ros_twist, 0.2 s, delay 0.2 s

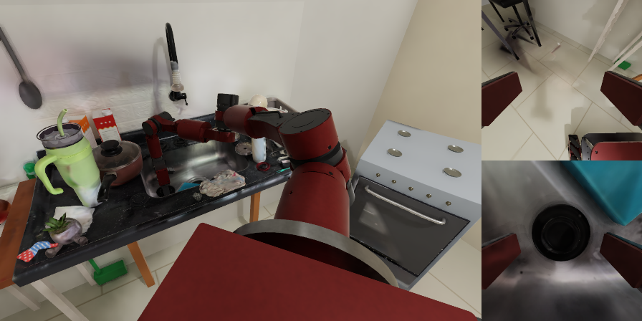R 626 -632 -93, 0 0 -100, -74 68 0, 92. L 470 416 -129, 76 -1 -65, 0 -100 2, 92. Base. Head -69 37. Camera 52 -54 606, 28 -75 -60, -93 -36 1

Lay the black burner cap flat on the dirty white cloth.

right_twist: {linear: {x: 0.000, y: 0.000, z: -0.010}, angular: {x: 0.00, y: 0.00, z: 0.00}}
right_gripper: {position: 0.092}
left_twist: {linear: {x: 0.000, y: 0.000, z: 0.000}, angular: {x: 0.00, y: 0.00, z: 0.00}}
left_gripper: {position: 0.092}
cmd_vel: {linear: {x: 0.000, y: 0.000}, angular: {z: 0.00}}
head: {pan: 0.00, tilt: 0.00}
